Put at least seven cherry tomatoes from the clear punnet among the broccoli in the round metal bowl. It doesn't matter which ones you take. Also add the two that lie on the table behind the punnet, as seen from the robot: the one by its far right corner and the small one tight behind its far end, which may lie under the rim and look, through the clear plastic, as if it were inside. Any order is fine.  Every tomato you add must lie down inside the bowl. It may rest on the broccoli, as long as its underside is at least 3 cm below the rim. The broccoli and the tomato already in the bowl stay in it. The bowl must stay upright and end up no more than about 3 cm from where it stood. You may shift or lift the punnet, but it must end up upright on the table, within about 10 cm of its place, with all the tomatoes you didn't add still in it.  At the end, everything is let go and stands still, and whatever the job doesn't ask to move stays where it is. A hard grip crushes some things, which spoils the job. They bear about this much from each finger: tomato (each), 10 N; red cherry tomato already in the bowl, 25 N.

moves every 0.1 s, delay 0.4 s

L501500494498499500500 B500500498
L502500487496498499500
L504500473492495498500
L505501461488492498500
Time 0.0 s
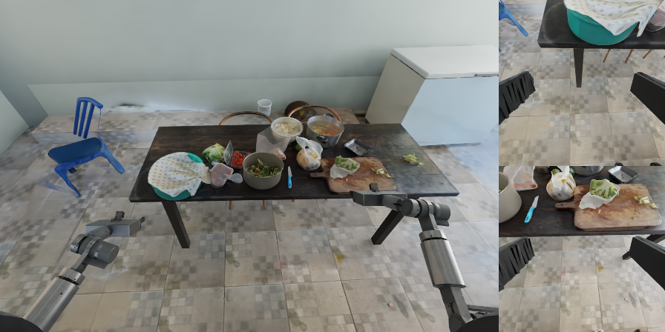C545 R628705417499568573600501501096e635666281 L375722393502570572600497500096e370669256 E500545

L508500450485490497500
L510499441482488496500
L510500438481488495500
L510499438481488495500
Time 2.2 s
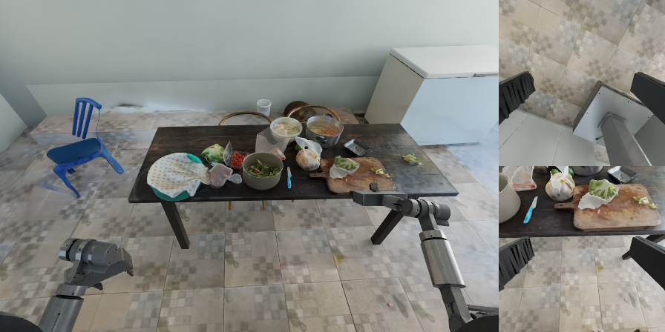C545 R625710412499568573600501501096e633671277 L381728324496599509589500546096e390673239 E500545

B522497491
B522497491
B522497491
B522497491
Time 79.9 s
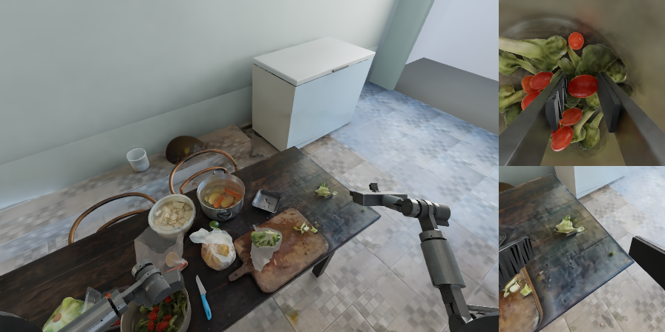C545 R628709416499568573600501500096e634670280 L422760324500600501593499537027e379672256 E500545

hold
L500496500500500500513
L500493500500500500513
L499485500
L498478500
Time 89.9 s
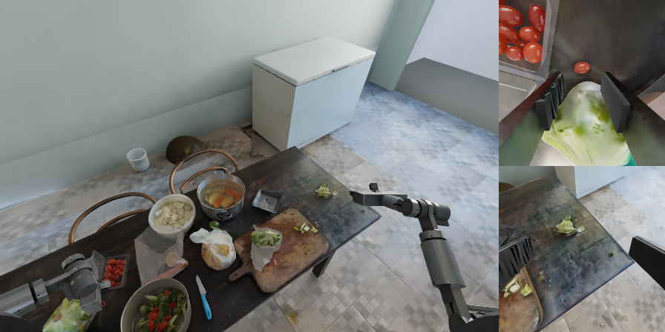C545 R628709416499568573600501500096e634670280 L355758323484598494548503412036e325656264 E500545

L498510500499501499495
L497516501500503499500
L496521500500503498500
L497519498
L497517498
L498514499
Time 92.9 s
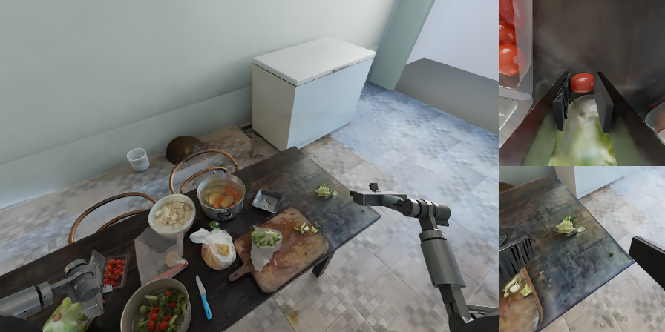C545 R628709416499568573600501500096e634670280 L354765323486599494545501411021e327657264 E500545

L510479500501497499500
L506488500
L502495499
hold
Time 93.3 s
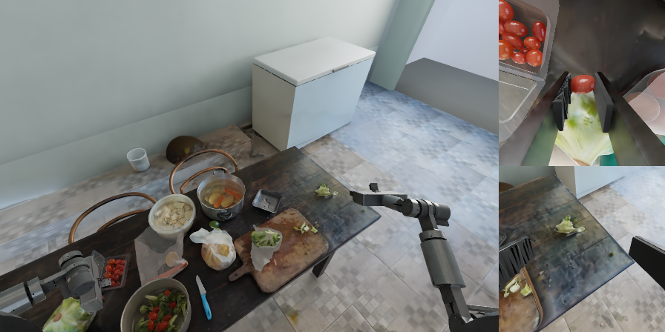C545 R628709416499568573600501500096e634670280 L361750322488599494552501415021e324656263 E500545

hold
hold
L504496500500498500500
L509492499500497500500
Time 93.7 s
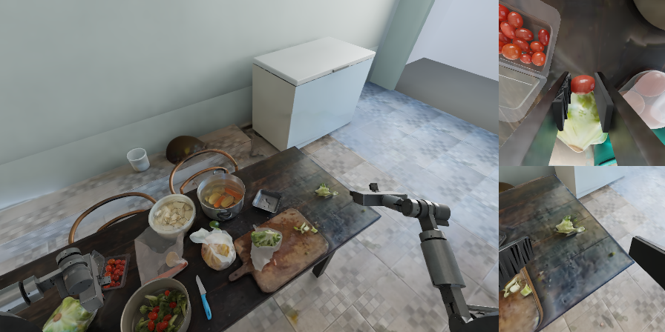C545 R628709416499568573600501500096e634670280 L362747322488599494553501415021e324656262 E500545

L522487498501494498500
L533484497502491498500
L547486496502489498500
L558489494502488497500
L563494493502489497500
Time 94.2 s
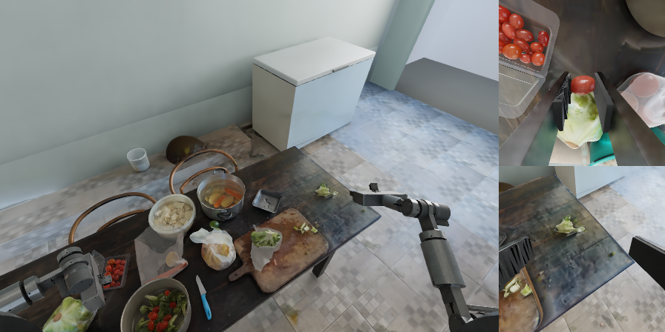C545 R628709416499568573600501500096e634670280 L367743321490599494558501418021e328658262 E500545

L564499493502489497500
L564503493502488497500
L563506493502489497500e553514490
L556518494502490497500e547510489
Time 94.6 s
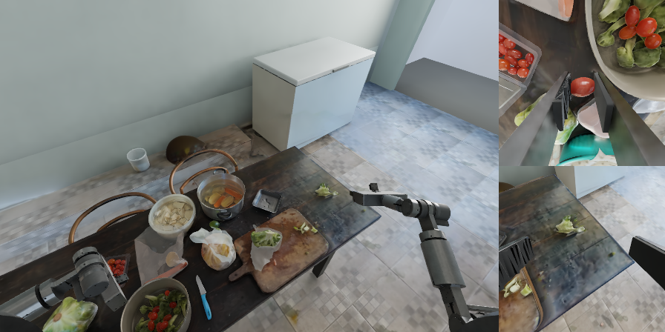C545 R628709416499568573600501500096e634670280 L390739319493600496572502430021e342665261 E500545

L549530493502490497500
L535533495501492498500
L524534496500494499500
L515529497501496499500
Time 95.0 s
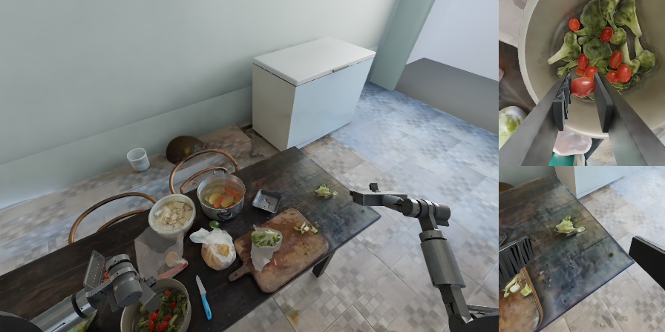C545 R628709416499568573600501500096e634670280 L417743316498600499583501444021e362670258 E500545

L511523498501497499500
L506516498
L504509499
L502504500
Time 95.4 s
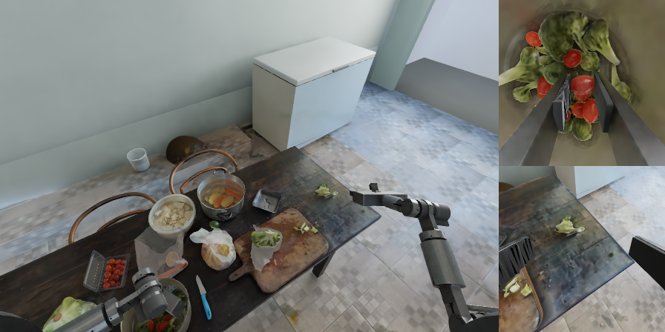C545 R628709416499568573600501500096e634670280 L429757315501600501588499453021e372672256 E500545

hold
hold
hold
L500496500500499500519
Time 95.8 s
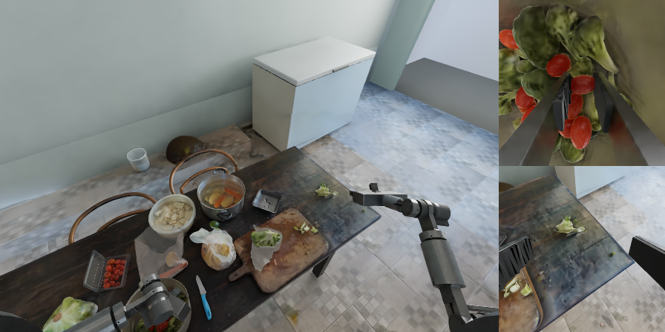C545 R628709416499568573600501500096e634670280 L430762314501600501589499454021e374672256 E500545

L500492500500499500520
L498484501
L497477502500499500500
L490471506500495500500
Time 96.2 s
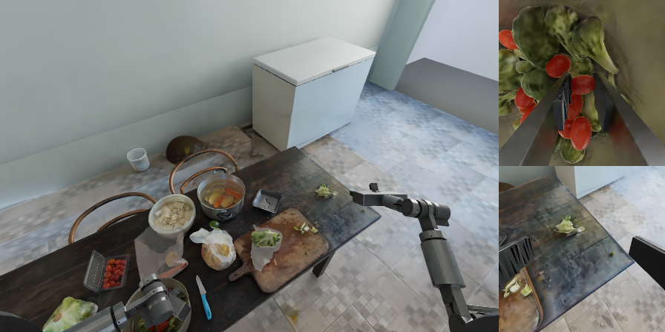C545 R628709416499568573600501500096e634670280 L430761314501600501589499455035e374672256 E500545

L483465509500493500500
L472466516500491500500
L462469522500488500500
L454481527500487499500
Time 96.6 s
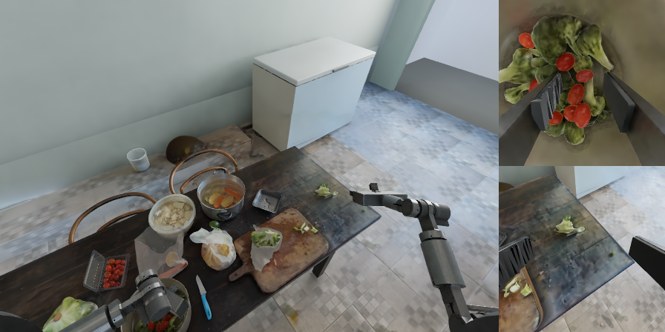C545 R628709416499568573600501500096e634670280 L428752316501600501591499458040e372672256 E500545

L448492530500487499500
L446497531500487500500
L446499531500487500500
L446502530500487501500
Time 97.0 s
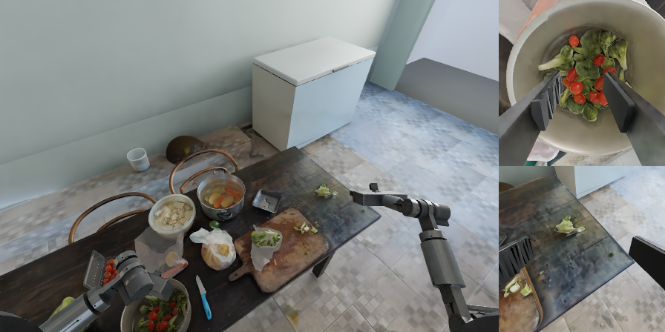C545 R628709416499568573600501500096e634670280 L412739325502600500597499474040e366671258 E500545

L447506530500487501500e487497513
L452514527500488500500
L458522523500488500500
L468523517500490500500
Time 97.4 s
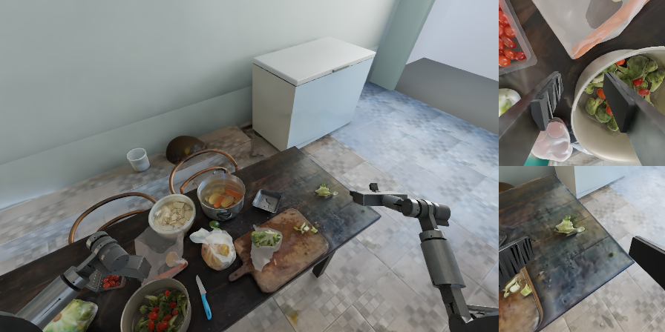C545 R628709416499568573600501500096e634670280 L389739338501600500600499494040e357670263 E500545

L478521512500492500500
L487515507500495500500
L493509503
L496504502
